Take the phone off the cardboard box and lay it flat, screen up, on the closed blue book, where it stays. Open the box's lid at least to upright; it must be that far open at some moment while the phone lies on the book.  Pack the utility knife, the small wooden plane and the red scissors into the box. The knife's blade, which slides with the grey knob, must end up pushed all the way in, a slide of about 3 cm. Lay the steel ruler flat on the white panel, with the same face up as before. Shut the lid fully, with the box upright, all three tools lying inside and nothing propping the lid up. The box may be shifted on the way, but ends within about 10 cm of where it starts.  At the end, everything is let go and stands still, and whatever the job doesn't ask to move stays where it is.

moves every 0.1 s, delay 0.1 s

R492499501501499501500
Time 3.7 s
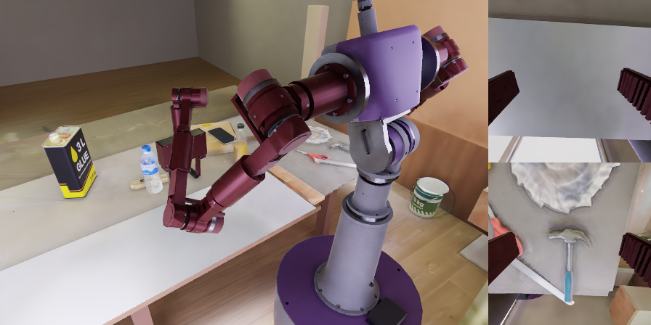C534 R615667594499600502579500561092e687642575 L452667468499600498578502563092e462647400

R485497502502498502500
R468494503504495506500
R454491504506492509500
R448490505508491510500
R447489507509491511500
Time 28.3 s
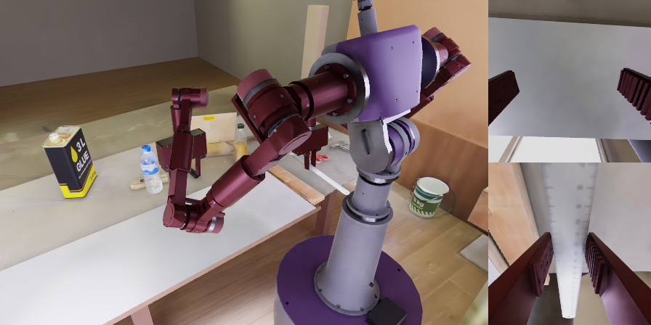C534 R567689515507598483588502548027e639661531 L452667468499600498578502563092e462647400

R446499469500522500490
R447499470500521499490
R446499468500520499490
R447499468500519500490
R447499469500519500490e464479479
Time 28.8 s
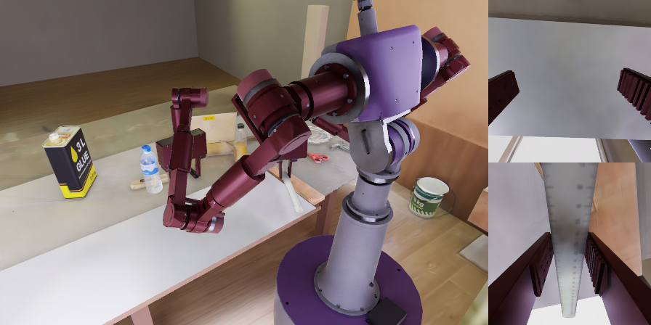C534 R539689499501598482600501509027e619654518 L452667468499600498578502563092e462647400

R449500470500517499490e464477483
R451501471501515499490
R466502480501508500490
R480505490
R490502496
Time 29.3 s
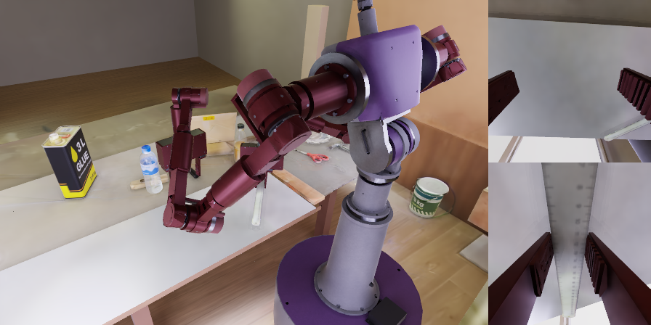C534 R518690486498598483599500488027e605644518 L452667468499600498578502563092e462647400

R497500501
hold
hold
R501507500
R501515500
R501515500
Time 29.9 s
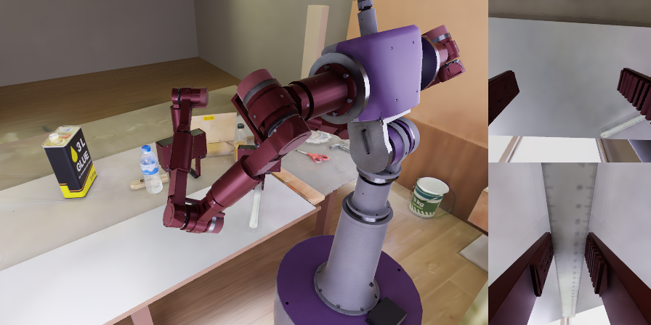C534 R517693486498599483599500488027e603643521 L452667468499600498578502563092e462647400

R501511500e504505490
R500506500500500500516e503503490
R500502499500501500516
R500500500500500500506
hold
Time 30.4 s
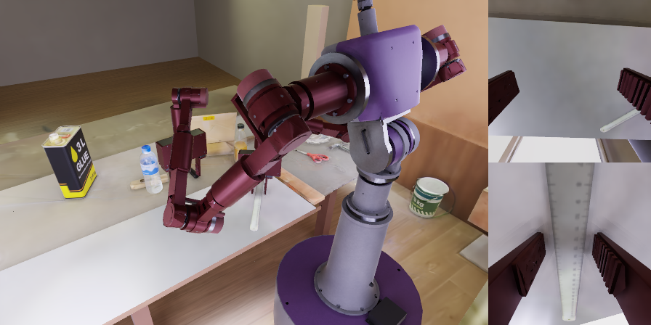C534 R518697487498599484599500488042e605644520 L452667468499600498578502563092e462647400

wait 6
R500492499
R500485500
R513480512
R527477524502500500500
R539489535507499501506
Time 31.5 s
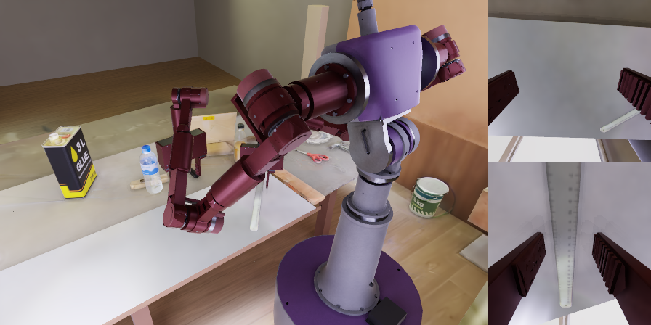C534 R521689489498599484599500489042e607645523 L452667468499600498578502563092e462647400

R544500540510498503506e537524516
R547506542513497502509e540524513
R546505542515497502507
R544501542518496502510
R544501544521496501509
